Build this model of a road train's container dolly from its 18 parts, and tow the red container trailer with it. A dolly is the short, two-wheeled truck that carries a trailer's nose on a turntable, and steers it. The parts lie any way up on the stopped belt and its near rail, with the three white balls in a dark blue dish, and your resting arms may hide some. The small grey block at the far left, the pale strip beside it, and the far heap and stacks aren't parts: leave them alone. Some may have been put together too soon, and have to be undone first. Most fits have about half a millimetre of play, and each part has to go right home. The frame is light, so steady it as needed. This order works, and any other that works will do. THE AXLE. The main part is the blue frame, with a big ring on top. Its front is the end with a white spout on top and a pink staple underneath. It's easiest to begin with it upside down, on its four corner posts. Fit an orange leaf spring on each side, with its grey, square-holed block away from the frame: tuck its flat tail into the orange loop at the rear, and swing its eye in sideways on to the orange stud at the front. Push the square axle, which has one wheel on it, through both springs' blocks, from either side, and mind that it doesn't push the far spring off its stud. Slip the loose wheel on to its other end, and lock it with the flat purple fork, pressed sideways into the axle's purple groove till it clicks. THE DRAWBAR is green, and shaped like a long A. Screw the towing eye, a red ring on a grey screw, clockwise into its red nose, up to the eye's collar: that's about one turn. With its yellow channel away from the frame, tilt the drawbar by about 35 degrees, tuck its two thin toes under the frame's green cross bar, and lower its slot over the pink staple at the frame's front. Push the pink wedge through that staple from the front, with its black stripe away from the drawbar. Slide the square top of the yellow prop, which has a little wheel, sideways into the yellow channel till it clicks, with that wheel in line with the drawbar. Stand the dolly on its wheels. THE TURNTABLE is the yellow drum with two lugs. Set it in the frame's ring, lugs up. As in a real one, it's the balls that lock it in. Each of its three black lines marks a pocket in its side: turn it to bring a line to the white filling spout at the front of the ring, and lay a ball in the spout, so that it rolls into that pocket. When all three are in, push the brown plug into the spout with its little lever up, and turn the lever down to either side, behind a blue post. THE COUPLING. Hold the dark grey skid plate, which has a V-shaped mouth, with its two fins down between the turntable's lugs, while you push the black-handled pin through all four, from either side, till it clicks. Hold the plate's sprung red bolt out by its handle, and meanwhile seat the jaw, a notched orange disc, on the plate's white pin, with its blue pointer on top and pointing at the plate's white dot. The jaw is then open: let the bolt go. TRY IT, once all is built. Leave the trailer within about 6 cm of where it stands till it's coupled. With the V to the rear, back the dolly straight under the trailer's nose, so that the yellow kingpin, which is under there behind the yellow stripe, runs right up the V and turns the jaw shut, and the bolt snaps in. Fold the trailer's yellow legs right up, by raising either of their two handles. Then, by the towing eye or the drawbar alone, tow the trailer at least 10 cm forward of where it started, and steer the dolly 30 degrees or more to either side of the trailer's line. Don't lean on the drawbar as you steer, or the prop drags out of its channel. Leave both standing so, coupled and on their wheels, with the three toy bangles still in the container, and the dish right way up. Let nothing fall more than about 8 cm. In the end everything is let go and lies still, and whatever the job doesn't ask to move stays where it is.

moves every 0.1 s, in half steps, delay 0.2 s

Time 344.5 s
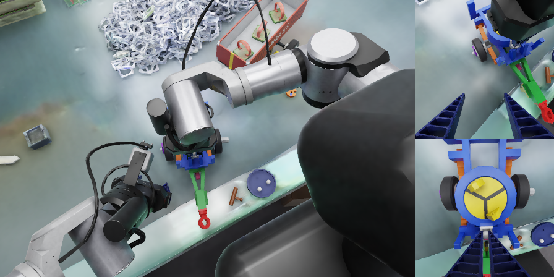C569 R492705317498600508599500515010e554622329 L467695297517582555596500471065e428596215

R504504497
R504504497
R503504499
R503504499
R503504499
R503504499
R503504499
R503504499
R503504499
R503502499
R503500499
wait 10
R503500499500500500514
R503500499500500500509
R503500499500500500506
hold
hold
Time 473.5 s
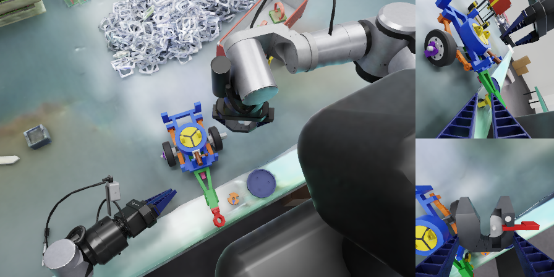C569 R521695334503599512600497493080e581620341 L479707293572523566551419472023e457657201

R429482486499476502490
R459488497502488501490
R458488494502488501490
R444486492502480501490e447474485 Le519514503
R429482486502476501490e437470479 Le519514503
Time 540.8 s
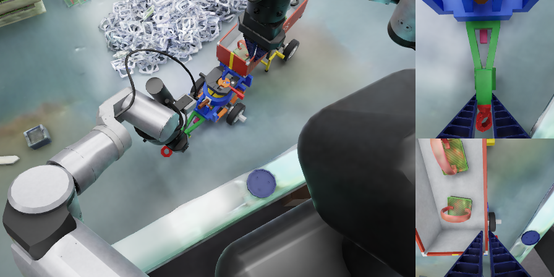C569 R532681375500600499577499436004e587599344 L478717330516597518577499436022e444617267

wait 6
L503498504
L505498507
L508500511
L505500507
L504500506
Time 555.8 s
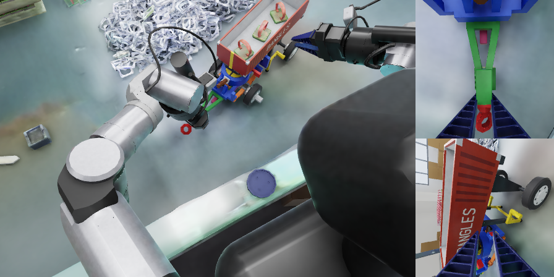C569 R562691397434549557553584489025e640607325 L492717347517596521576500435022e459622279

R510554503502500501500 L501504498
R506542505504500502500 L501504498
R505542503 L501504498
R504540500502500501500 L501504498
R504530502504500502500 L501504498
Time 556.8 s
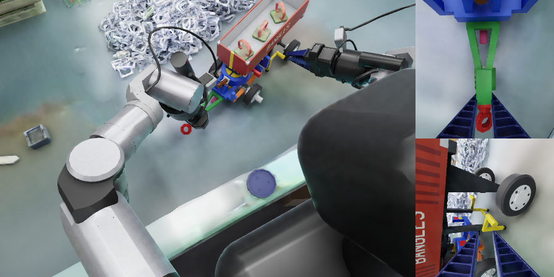C569 R563710398432544558550586494025e635623327 L492717347517596521576500435022e459622279

R503516499 L501504498
R502514501 L501504498
R502510501 L501504498
R500504500 L501504498
L501504498
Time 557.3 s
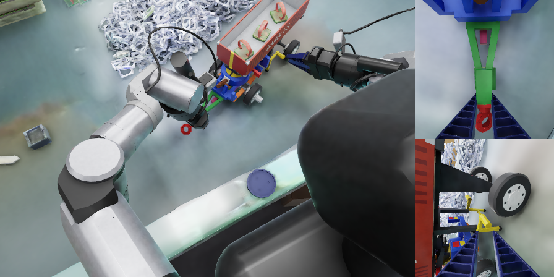C569 R564713398431543559550587494025e633626327 L492717347517596521576500435022e459622279

L501504498
L501504498
L501504498
L501504498
L501504498
L501504498
L501504498
R487508512 L501500498
R473516522502500501500 L501496498
R472508524
R480500521
R491488513507496495500
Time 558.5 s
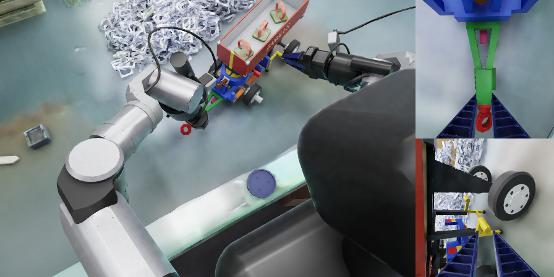C569 R559715401431542559549587495025e630628328 L491717347517596521576500435022e459621279

R493480501514492489500
R495478497522488484500
R494480495522486482500
R492484494523486480500
R494486495526486480500
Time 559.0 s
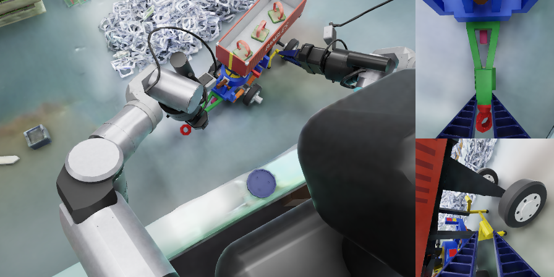C569 R558712402431543559559580511025e630628328 L491717347517596520576500435022e459621279

R492488494525484481500
R493488492523484480500
R493490492523486480500
R491490491523486480500
R491490491523486480500
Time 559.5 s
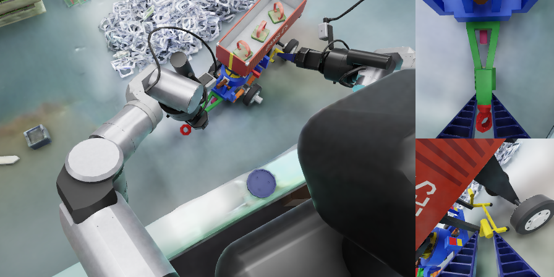C569 R557710400431542559570561538025e634627326 L491717347517596520576500435022e459621279

R491490491525484481500e516518477
R494492495514492489500e511514483
R496496498
R496496498
hold
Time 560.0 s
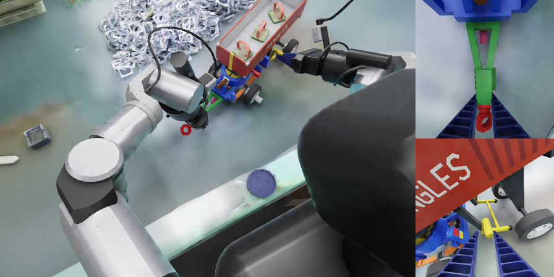C569 R556709399432542560573544552025e637629322 L491717347517596520576500435022e459621279

hold
hold
hold
hold
hold
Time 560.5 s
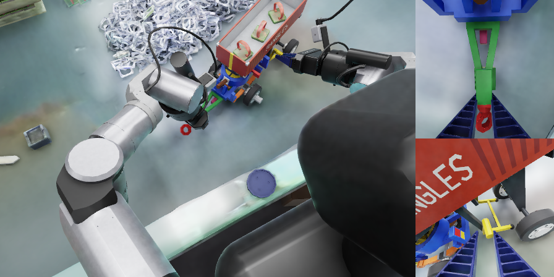C569 R555709398432542559573544552025e637629322 L491717347517596520576500435022e459621279

R496500498507494495500
R491498495513488487500
R489498495513488487500
R487496491511490492500
R488498489510492494500
R489498490508492493500
R489500490
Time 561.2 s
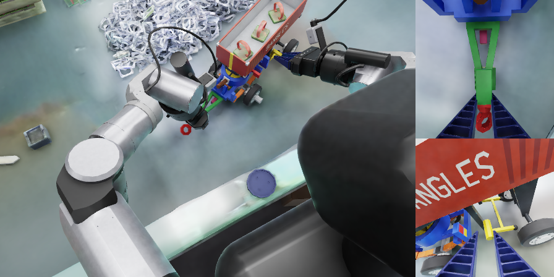C569 R554708397430542558571530564025e637630321 L491717347517596520576500435022e459621279

R489500490
R490500488
R488502487
R485502486
R484502483
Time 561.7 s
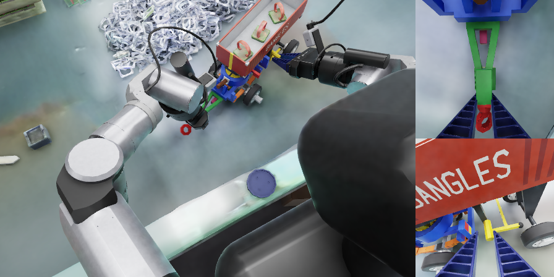C569 R552708396431543558571526565026e638633318 L491717347517596520576500435022e459621279

R485502486
R500500500500500500500
R500500500 L504500502
L504500502
hold
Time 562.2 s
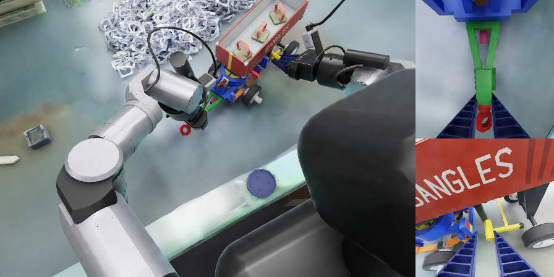C569 R552708395431543558571526565027e639635316 L491717347517596520576500435022e459621279

R496500498
R496500498
R521490486498504504500
R545478473497508505500
R558460460496506503500
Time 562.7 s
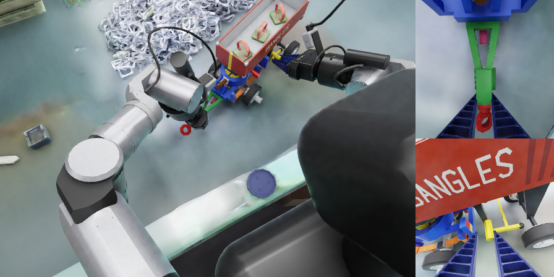C569 R553707394431542558571527565027e641634313 L492717347517596520576500435022e459621279

R561444455e560450448 L496502498
R556430456e557434455 L496502498
R550428458 L496502498
R530458477 L496502498
R510488494 L496502498
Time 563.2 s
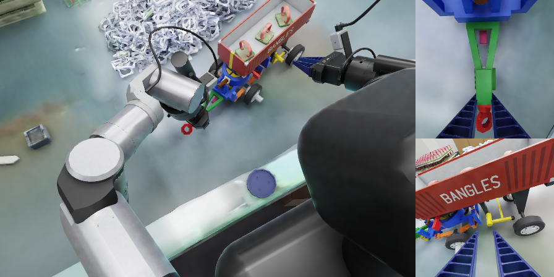C569 R567692383432542560573529562026e652627302 L492717347518596521576500435022e459621279

hold
R504500502
R504502500
R504502500
hold
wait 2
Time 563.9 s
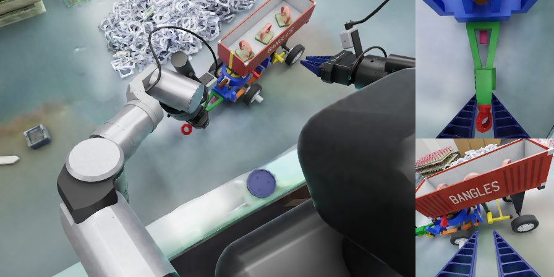C569 R568691382432543560573529562026e655622300 L492717347518596521576500435022e458621278

L483496480
L468494461496500503490
L462496452
L466500452
L472502450501498498490
L479502449501494498490
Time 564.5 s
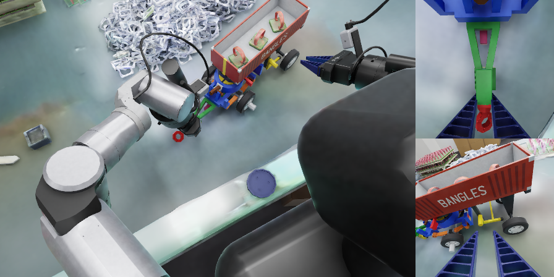C569 R568691382432543560573529562026e655622300 L484716339516597519577500436022e451619273

L502500447500482500490
L523500446500474500490
L535498448501474498490
L539498450501474498490
L542498452500472500490e493516487
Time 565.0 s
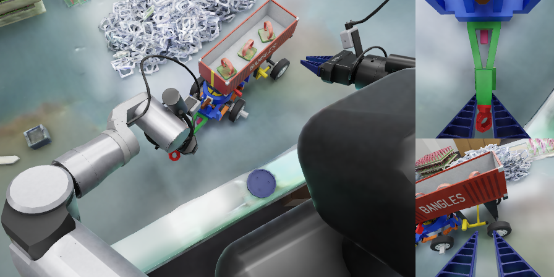C569 R568691382432543560573529562026e655622300 L484716325512597522588500452022e444617266

L544498453498472499490e498522490
L548498455499472497490
L549500457501472498490
L551500461501474498490
L554498464498472499490
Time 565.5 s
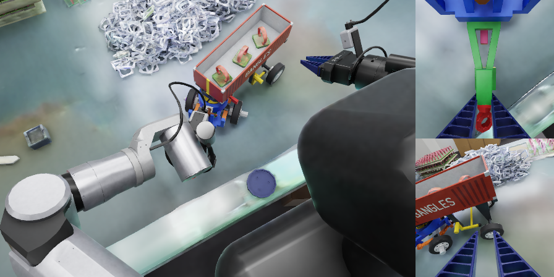C569 R568691382432543560573529562026e655622300 L494716314505597525598500479022e444620265

L554498469501474498490
L546500476503480499490
L537502481501484498490
L523500489501492498490
L521500490501494498490
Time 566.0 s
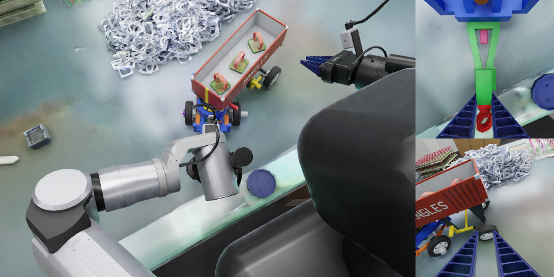C569 R568691382432543560573529562026e655622300 L505717308499596526600500502022e448626268

L522500491501492498490
L522500491500492500490
L520500492500494500490
L517500493501496498490
L517500493501496498490
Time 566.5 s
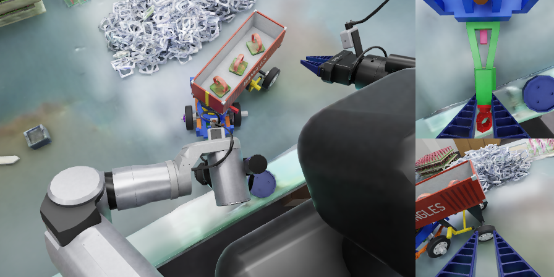C569 R568691382432543560573529562026e655622300 L508717306497596527600501509022e451629269

L517500493501494498490
L517500493501494498490
L513500493
L511500496
L508500497
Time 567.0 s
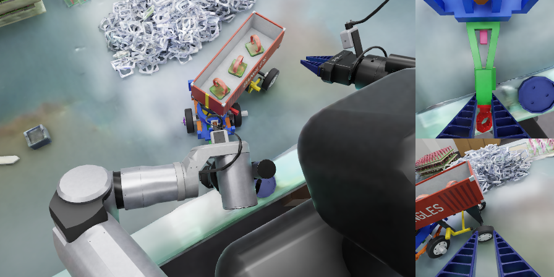C569 R568691382432543560573529562026e655622300 L510717305495596527599501514022e453631270

L508500497
L508500497
L508500497
L508500497
L508500497
L508500497
L508500497
L506500496
L506500496
L506500496
L505500498
L505500498
L505498498
L504498497
L504498497
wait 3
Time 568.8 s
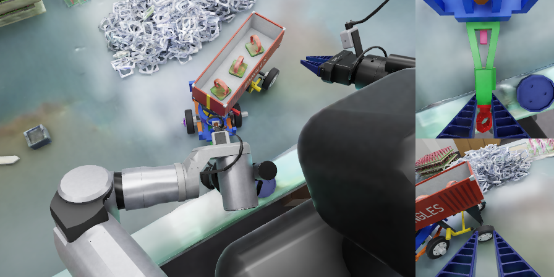C569 R568691382432543560573529562026e655622300 L511717304496596527599500514022e454631270

L500498500500500500520
L500498500500500500520
L500500500500500500516
hold
hold
hold
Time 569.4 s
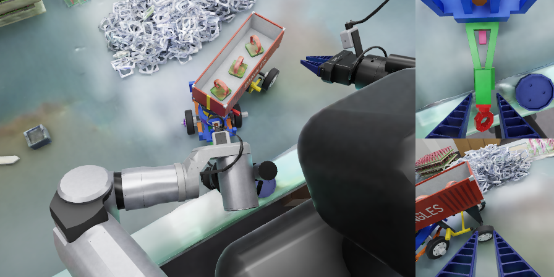C569 R568691382432543560573529562026e655622300 L512717304497596527599500514041e453631270

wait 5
L500476496
L500452487
L506438488
L505440487
L479454480
L452470471500504500500
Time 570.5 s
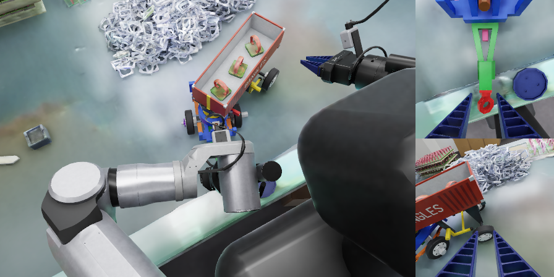C569 R568691382432543560573529562026e655622300 L511707301496596526599500514041e450626269

L441480466500506500500
L465486476
L463488481501504498500
L446488482e455480439
L435486478498502499500e452474426
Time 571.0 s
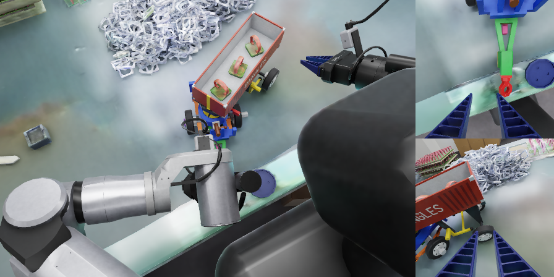C569 R568691382432543560573529562026e655622300 L499701295497596527599500511041e440619260

L462490483
L459490488500502500500
L445490485498506499500
L436490485
L457492492
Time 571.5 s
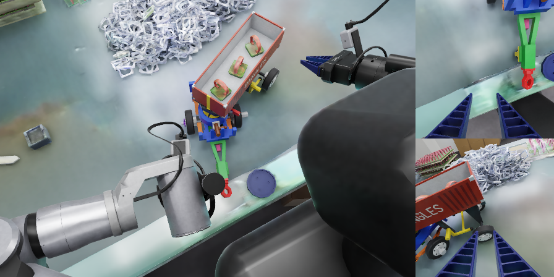C569 R568691382432543560573529562026e655622300 L484698291498597526600500507041e432613246

L476490481
L485486472501502498500
L489486470
L490488475
L495490479
